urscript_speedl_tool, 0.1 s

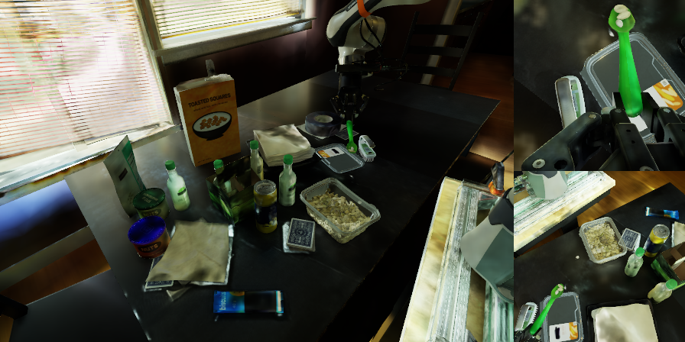R 309 418 827, -6 80 -59, -98 6 17, 22. Camera 544, -3 60 80, 100 5 0

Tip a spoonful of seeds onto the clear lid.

speedl(in_tool([-0.126, -0.025, -0.033, -0.17, -0.34, 0.27]), a=5)
rq_move(255)
